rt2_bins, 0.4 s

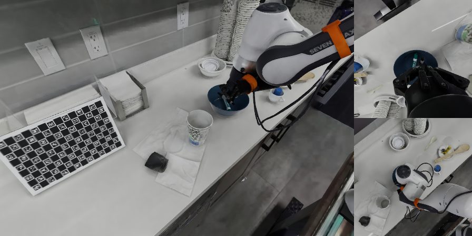R 549 94 89, 13 -5 -99, 40 92 1, 9. Camera 268 600 567, 52 -42 -74, -63 -78 0

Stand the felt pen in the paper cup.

0 126 148 191 151 180 125 255
